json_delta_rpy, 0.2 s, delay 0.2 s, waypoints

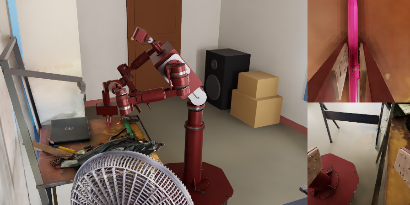R 358 65 113, -40 73 -56, 89 44 -6, 74. L 606 10 15, -2 -26 -96, -100 7 1, 10. Base. Head 0 63. Camera 482 2013 876, -9 -94 -34, -100 9 0

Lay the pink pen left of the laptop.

{"right": {"position": {"x": -0.4, "y": 0.3, "z": 0.4}, "rotation": {"roll": 0.1, "pitch": 0.0, "yaw": 0.1}}, "left": {"position": {"x": 0.5, "y": 0.9, "z": 10.9}, "rotation": {"roll": -0.1, "pitch": 0.5, "yaw": 0.0}, "grip": 0.00}, "base": {"forward": -0.4, "left": 0.1, "turn_left": 0.0}, "head": {"pan": -0.1, "tilt": -0.1}}
